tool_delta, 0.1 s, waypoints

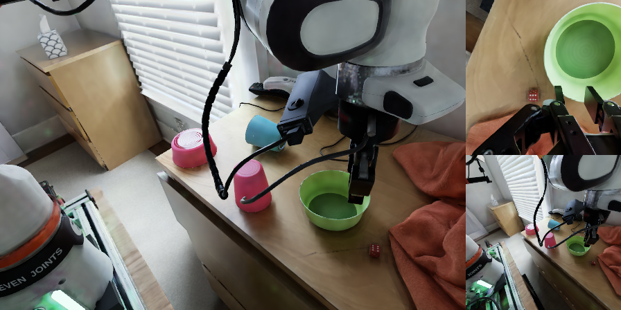R 138 359 326, -4 100 -3, 33 4 94, 30. Camera 450, -10 62 78, 99 16 0

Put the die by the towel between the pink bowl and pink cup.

R476479501498507497501
